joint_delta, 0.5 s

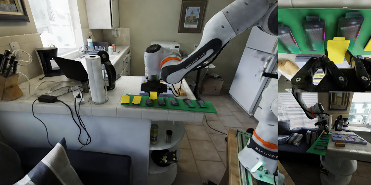R joints 15 9 -8 -122 -31 132 92, 585 -4 46, 15 -38 -91, 91 42 -3, 48. Camera 225 698 460, 50 -74 -45, -83 -56 1

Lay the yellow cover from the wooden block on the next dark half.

R501466500470478524491460
